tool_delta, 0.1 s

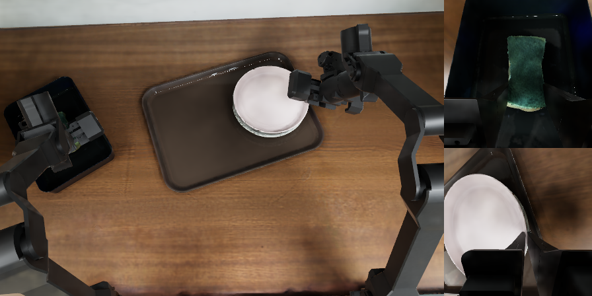R 194 744 407, -36 90 26, 92 38 -5, 1. L -401 759 313, -35 84 42, 82 6 57, 39. Camera 791, -2 93 36, 100 2 0

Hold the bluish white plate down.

R501498499500500500499 L497500503501500499490
